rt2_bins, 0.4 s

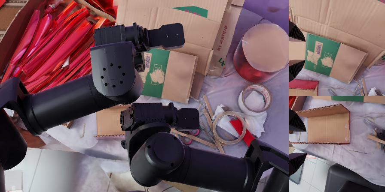R 271 89 125, -5 28 -96, -98 -19 0, 41. L 458 80 173, 15 -12 -98, -96 -25 -12, 35. Camera 152 27 1177, 20 2 -98, 12 -99 0

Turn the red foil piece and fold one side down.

0 128 128 129 128 128 128 142 128 128 128 128 128 128 157
